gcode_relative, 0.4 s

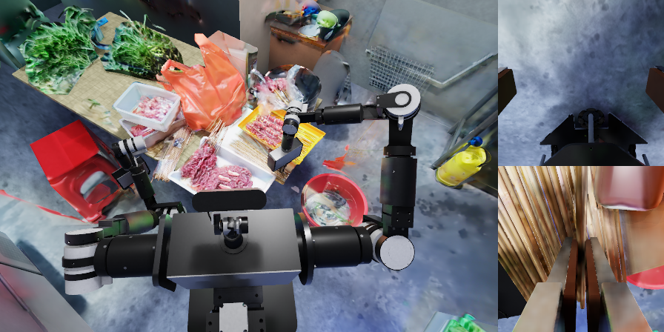R 386 -202 42, -1 0 -100, 53 -85 0, 4. L 408 471 -104, -7 2 -100, 66 -75 -6, 74. Camera -184 -32 1048, 51 -2 -86, -5 -100 0

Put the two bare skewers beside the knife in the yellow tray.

T1 G91 G1 X-18.6 Y-11.4 Z9.1 A0.4 B0.1 C8.1 S0.0
